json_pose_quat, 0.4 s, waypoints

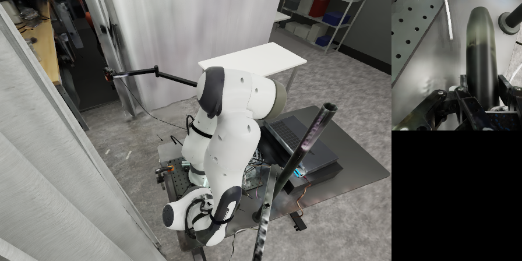R -19 233 43, -65 -1 -76, -37 88 31, 41. Camera 184 469 957, -21 -64 -74, -95 31 0
{"arm": {"position": [-0.019, 0.233, 0.043], "rotation": [0.339, 0.235, -0.907, -0.082], "gripper": 0.041}}

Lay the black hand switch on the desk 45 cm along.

{"arm": {"position": [0.116, 0.216, 0.133], "rotation": [0.338, 0.338, -0.875, 0.072], "gripper": 0.000}}
